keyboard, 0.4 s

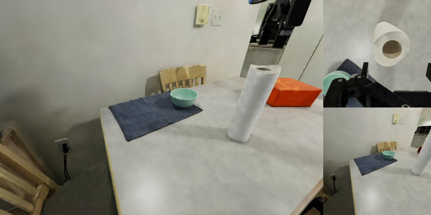R 302 41 398, -1 100 0, -26 0 -97, 88. Camera 373, -1 51 86, 100 2 0

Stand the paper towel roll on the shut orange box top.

> d5 f31 s1 x1
